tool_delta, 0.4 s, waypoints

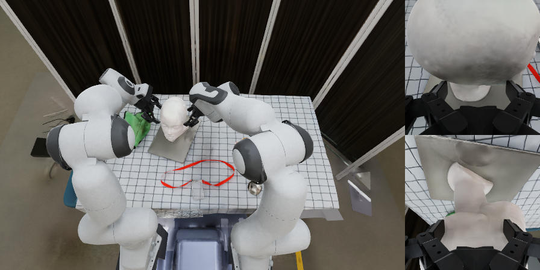R -76 993 682, -64 76 9, -16 -1 -99, 85. L -214 990 693, 61 79 -9, -10 -4 -99, 85. Camera 1184, 0 86 50, 100 0 0

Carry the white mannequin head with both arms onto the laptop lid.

R490498518497498499500 L502492511499502504500
